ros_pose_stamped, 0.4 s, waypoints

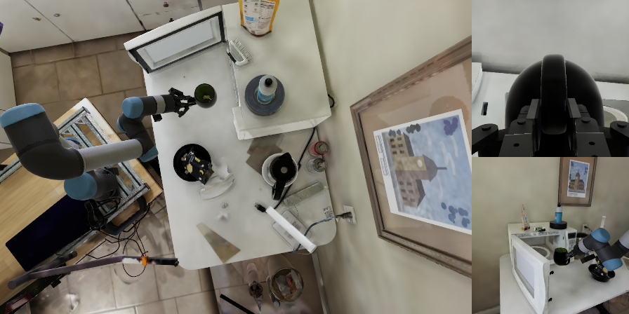R 503 266 185, 70 11 -71, -16 99 0, 18. Camera 629 -106 1525, 1 6 -100, 97 -22 0
pose: {position: {x: 0.5030, y: 0.2660, z: 0.1848}, orientation: {x: -0.077, y: 0.921, z: 0.030, w: 0.380}}
gripper: {position: 0.0181}

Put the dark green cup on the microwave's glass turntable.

pose: {position: {x: 0.5647, y: 0.3575, z: 0.1705}, orientation: {x: -0.018, y: 0.924, z: 0.005, w: 0.381}}
gripper: {position: 0.0002}
